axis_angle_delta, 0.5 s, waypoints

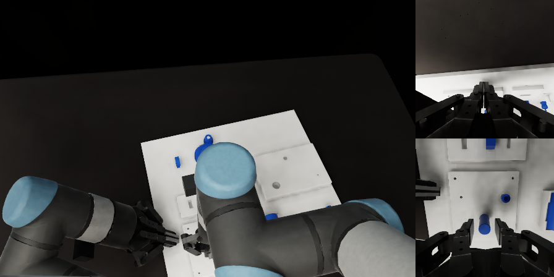R 388 -35 55, -1 0 -100, 24 -97 -1, 31. L 417 61 28, 5 -67 -74, 100 7 0, 1. Camera 153 -10 755, 57 -1 -82, -2 -100 0

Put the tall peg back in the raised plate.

right position: 0.1 0.0 0.0; rotation: 0.69 -0.45 0.56 0.1; gripper: 0.0
left position: 0.0 0.0 0.0; rotation: 0.59 0.74 -0.31 0.2; gripper: 0.0
